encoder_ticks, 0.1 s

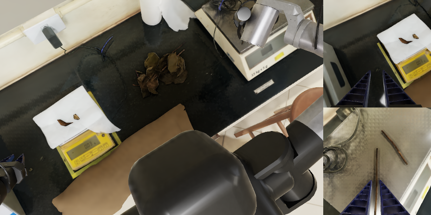R joints -50 -101 58 -105 -63 61 -3, 389 -552 116, 35 -45 -82, -79 -62 0, 18. L joints 109 104 103 -124 102 30 91, 391 322 175, 54 -29 -79, -47 -88 0, 27. Camera 105 2 1014, 21 -14 -97, -54 -84 0
1478,901,2710,857,1334,2739,2019,18,3292,3235,3222,640,3210,2391,3084,27

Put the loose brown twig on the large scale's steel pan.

1465,872,2697,831,1309,2758,2012,18,3292,3235,3222,640,3210,2391,3084,27
